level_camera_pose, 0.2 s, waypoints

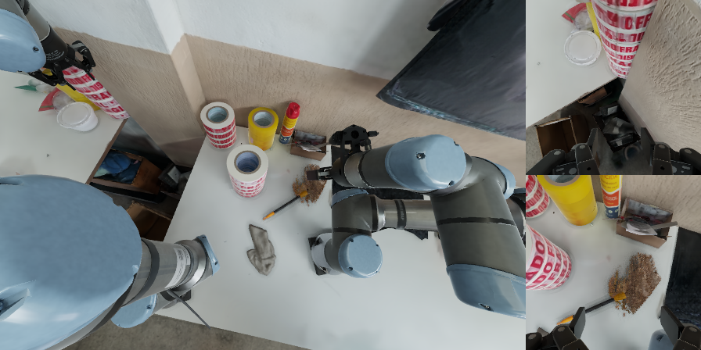R 225 481 208, -5 94 34, 99 0 15, 87. L -510 394 448, -26 94 23, 66 0 75, 54. Camera 751, 6 92 38, 100 -7 0
R556620302495594534599500515087 L372599362474594523566500575054

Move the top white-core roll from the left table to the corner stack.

L347588367474594523566500575054
